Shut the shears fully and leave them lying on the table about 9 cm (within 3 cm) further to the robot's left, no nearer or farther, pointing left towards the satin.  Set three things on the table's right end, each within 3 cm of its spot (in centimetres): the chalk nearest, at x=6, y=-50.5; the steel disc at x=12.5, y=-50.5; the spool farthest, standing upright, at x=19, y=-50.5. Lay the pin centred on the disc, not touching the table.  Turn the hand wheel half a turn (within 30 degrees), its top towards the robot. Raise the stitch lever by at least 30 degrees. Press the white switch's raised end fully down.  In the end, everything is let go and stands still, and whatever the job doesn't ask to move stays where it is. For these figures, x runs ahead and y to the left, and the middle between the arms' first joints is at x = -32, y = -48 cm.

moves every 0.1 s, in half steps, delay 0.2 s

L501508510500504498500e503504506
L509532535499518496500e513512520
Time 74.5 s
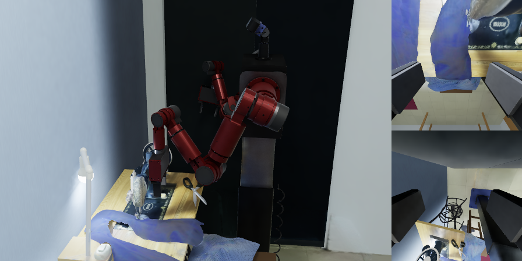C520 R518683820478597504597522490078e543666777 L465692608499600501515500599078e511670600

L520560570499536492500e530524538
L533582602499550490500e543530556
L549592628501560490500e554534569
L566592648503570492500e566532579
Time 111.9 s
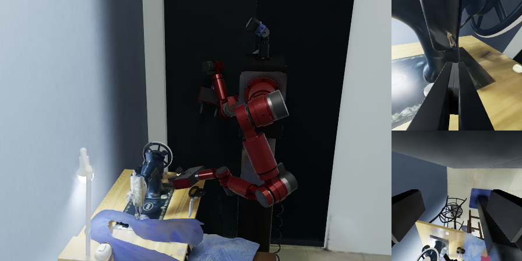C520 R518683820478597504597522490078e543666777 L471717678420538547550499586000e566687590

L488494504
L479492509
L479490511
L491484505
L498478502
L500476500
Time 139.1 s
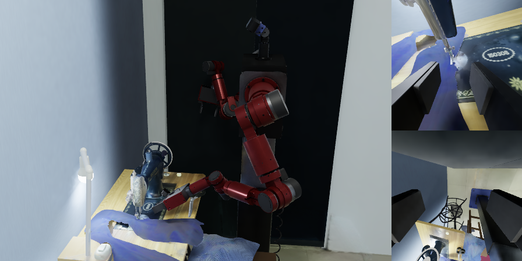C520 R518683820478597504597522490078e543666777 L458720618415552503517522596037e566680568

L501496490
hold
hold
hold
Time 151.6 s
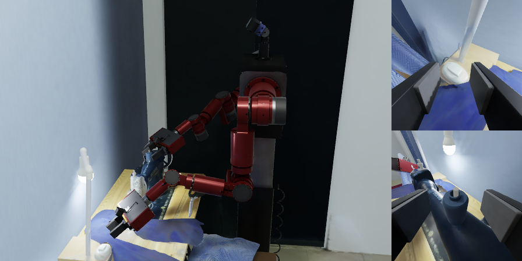C520 R447680664429539441436500577062e537644762 L425708560425556464456500590037e543685595

R500500500500500500495
R500500500500500500495
R500500500500500500495
R500500500500500500495
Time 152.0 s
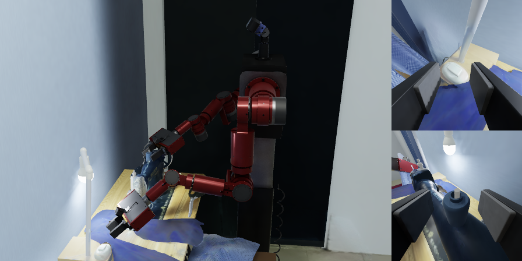C520 R447680664429539441436500577055e538644760 L425708560425556464456500590037e543685595

R500500500500500500495
R500500500500500500495
R500500500500500500495
R500500500500500500495
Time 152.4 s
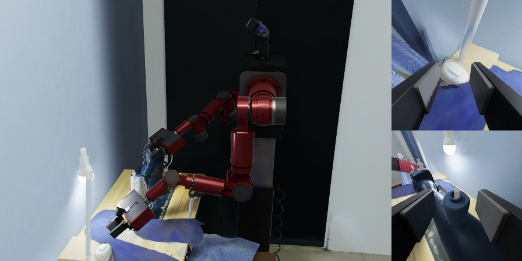C520 R447680664429539441436500577048e538644760 L425708560425556464456500590037e543685595

R500500500500500500495
R500500500500500500495
R500500500500500500495
R500500500500500500495
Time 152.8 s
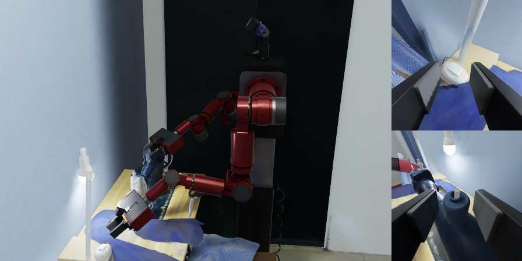C520 R447680664429539441436500577042e538644760 L425708560425556464456500590037e543685595

R500500500500500500495
R500500500500500500495
R500500500500500500495
R500500500500500500495
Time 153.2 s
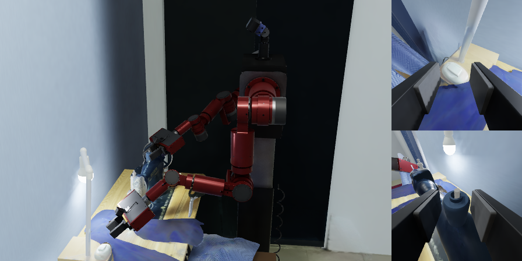C520 R447680664429539441436500577035e538644760 L425708560425556464456500590037e543685595

R500500500500500500495
R500500500500500500495
R500500500500500500495
R500500500500500500495
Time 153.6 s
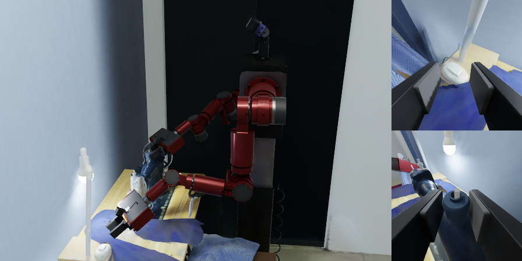C520 R447680664429539441436500577029e538644760 L425708560425556464456500590037e543685595

R500500500500500500495
R500500500500500500495
R500500500500500500495
R500500500500500500495
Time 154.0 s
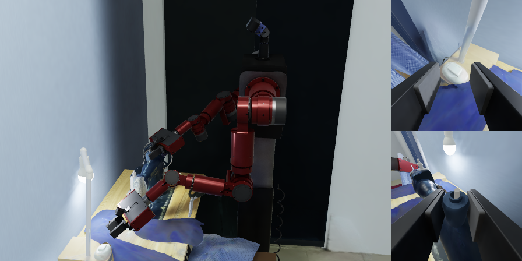C520 R447680664429539441436500577024e538644760 L425708560425556464456500590037e543685595

R500492500500500500507
R500484500
R498476500
R498472500
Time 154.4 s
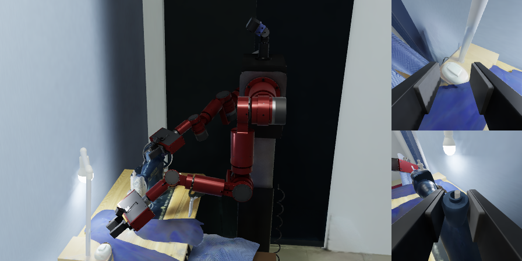C520 R447679664429539441436500577024e537644761 L425708560425556464456500590037e543685595

R498472500
R498472500
R500470500
R500470500
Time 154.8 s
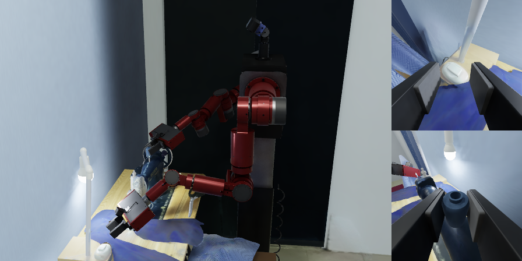C520 R447674664429539441436500577024e534641763 L425708560425556464456500590037e543685595

R498472500
R498472500e498498500
R500470500e500500500
R504474497
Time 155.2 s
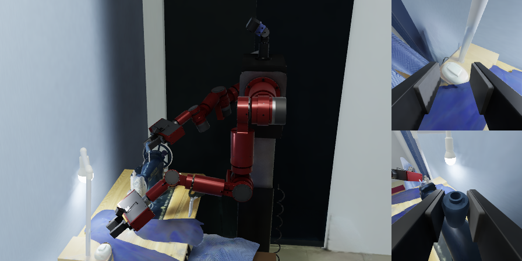C520 R447668664429539441436500577024e531638765 L425708560425556464456500590037e543685595

R500484498
R498494500
hold
hold
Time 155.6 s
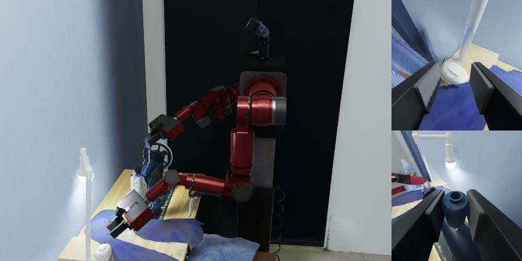C520 R447664664429539441436500577024e531638765 L425708560425556464456500590037e543685595

hold
R495502507500502500500e497502505
R482504529496506501500e489508524
R466508557492508503500e481516549
R454514584492510503500e474522570
R452518602490512503500e474524587
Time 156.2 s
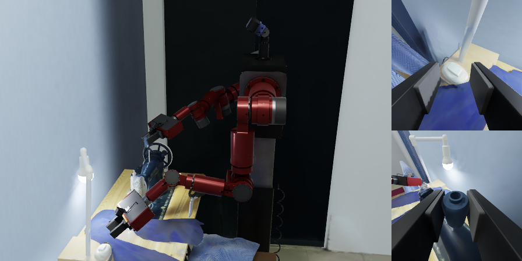C520 R445664668428537442438501578024e529639769 L425708560425556464456500590037e543685595

R458518611486512504500e478526598
R465520618486512502500e485526605
R476520617486510502500e493522604
R489518607488506502500e500518599
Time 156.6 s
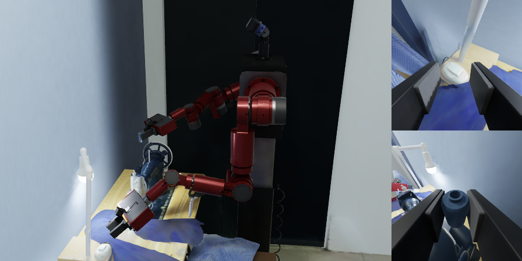C520 R436666689422529445444507583024e524644787 L425708560425556464456500590037e543685595

R497516591490504499500e506514584
R500512569492504499500e507510564
R500508542e505504538
R501504518e502502514
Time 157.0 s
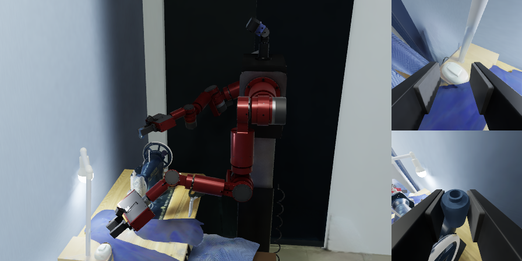C520 R435669709420524445447514584024e524647806 L425708560425556464456500590037e543685595

hold
hold
hold
hold
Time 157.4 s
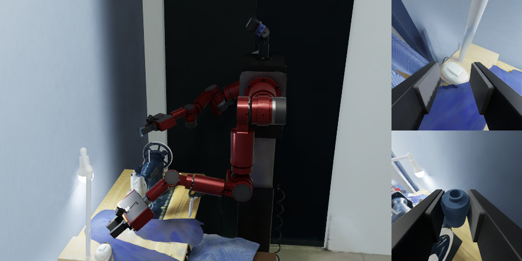C520 R435670712419523446448515584024e525649810 L425708560425556464456500590037e543685595

R499536508502504498500e507514495
R505622532511514494500e522538485
R524702553521522491500e539560474
R551726557525520490500e550568470
R563694547523512493500e551560472
R552620527514506496500e536540483
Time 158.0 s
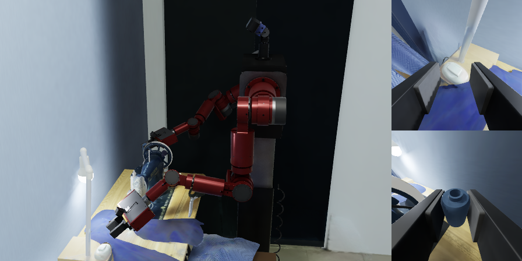C520 R437699721415532459459507591024e530656807 L425708560425556464456500590037e543685595

R523546509e515516492
R506510501
hold
hold
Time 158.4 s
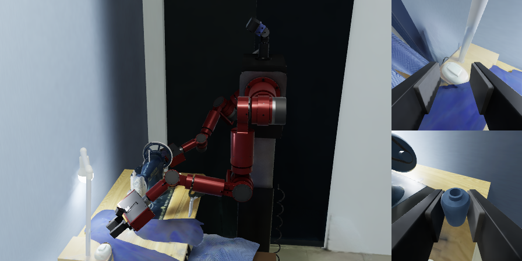C520 R445721727414537466463500593024e537664803 L425708560425556464456500590037e543685595

hold
R498512498
R495524497
R497518496
R500510498
R502510498
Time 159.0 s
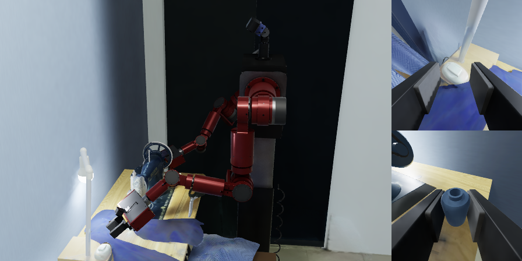C520 R445724727414537466463500593024e537664801 L425708560425556464456500590037e543685595

R502508498
R500504500
R500502500500500500521
R500500500500500500521
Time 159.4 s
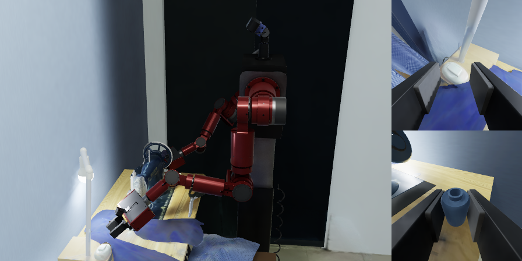C520 R445726726414537466463500593024e538665800 L425708560425556464456500590037e543685595

R500500498500500500507
hold
hold
hold
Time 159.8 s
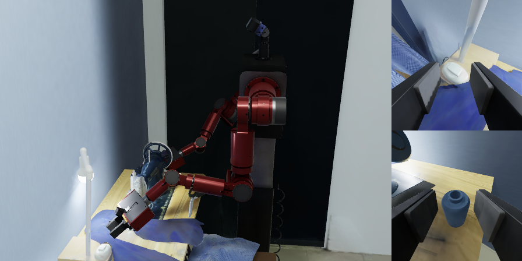C520 R445726726414537466463500593045e538665800 L425708560425556464456500590037e543685595

R511494505
R519488507
R513494508
R511490506
R513482506
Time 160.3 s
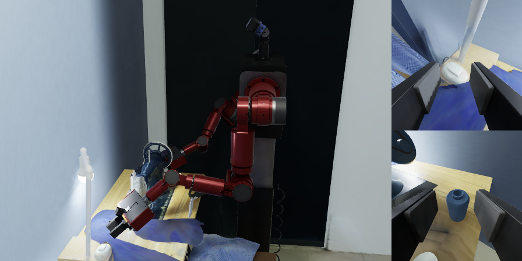C520 R447724727414537466463500593045e538665803 L425708560425556464456500590037e543685595

R515480508
R515478508
R513478508
R513480508
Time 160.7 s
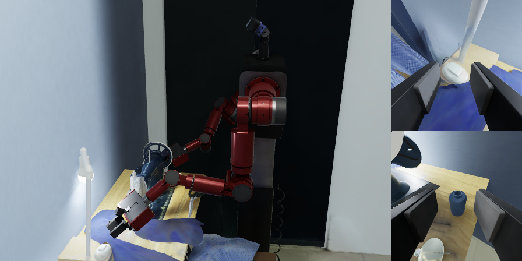C520 R451720728414537466463500593045e539665807 L425708560425556464456500590037e543685595

R507488507
R501496504
hold
hold
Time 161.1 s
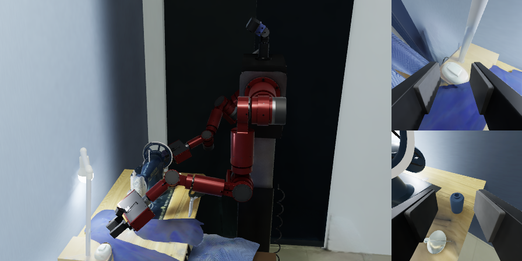C520 R453717729414537466463500593045e539665811 L425708560425556464456500590037e543685595

hold
hold
hold
hold
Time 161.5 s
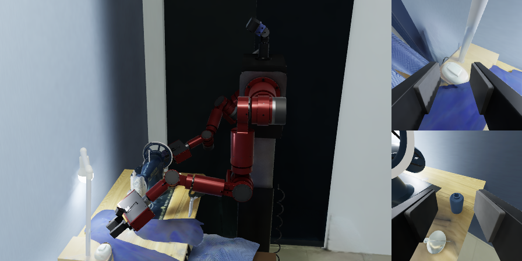C520 R453717729414537466463500593045e539665811 L425708560425556464456500590037e543685595

hold
hold
hold
hold
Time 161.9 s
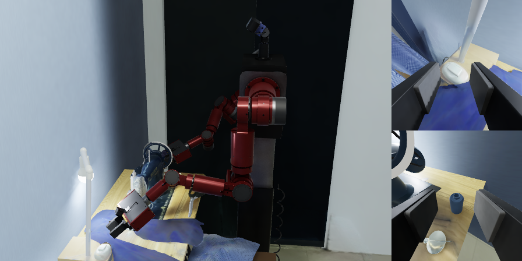C520 R453717729414537466463500593045e539665811 L425708560425556464456500590037e543685595

hold
hold
hold
hold
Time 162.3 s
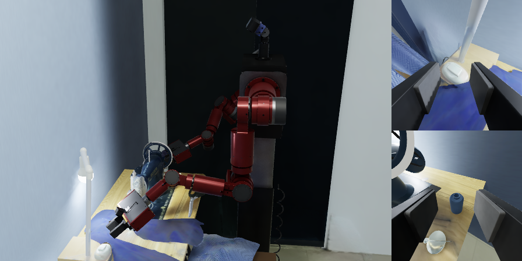C520 R453717729414537466463500593045e539665811 L425708560425556464456500590037e543685595

done
